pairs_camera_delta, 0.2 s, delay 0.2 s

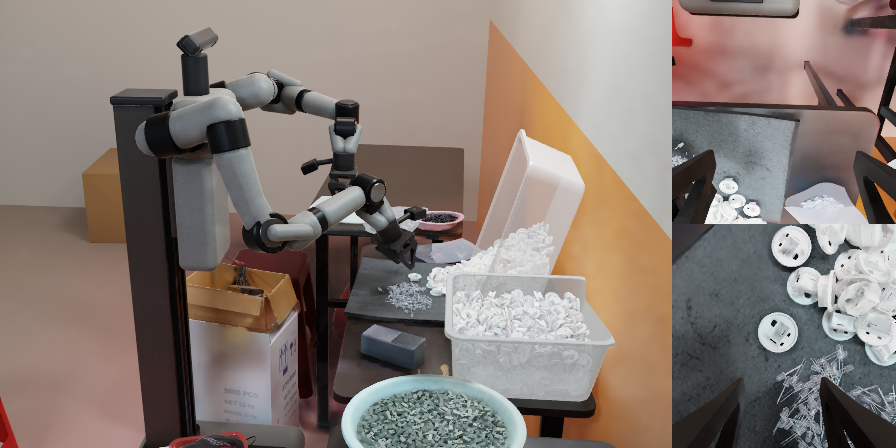R 171 95 1957, 40 74 55, 60 25 -76, 47. L 17 -60 2053, -3 94 35, 8 -35 93, 89. Camera 830, 0 -94 -34

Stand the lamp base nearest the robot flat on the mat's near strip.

R: position x=+11 y=+7 z=+17 rotation rx=+1.9 ry=+2.2 rz=+0.5 grip=-1
